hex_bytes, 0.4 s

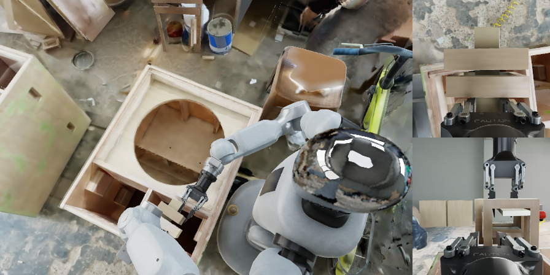R -89 1020 83, -53 1 -85, -85 -1 53, 31. L -162 990 37, 0 100 0, -85 0 53, 39. Camera 1875, 0 93 36, 100 0 0

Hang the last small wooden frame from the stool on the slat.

7FE7ED5D58058047FC95F800800800800800800FFF
